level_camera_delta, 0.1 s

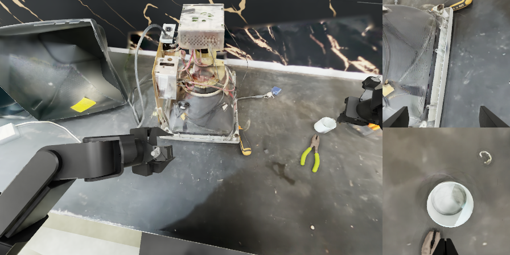R 509 439 286, 11 95 30, 94 0 -34, 1. L -55 375 158, 67 63 39, 7 47 -88, 55. Base. Camera 540, 0 87 50, 100 0 0

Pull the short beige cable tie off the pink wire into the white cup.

R501502498499500500499 L500500500500500500501
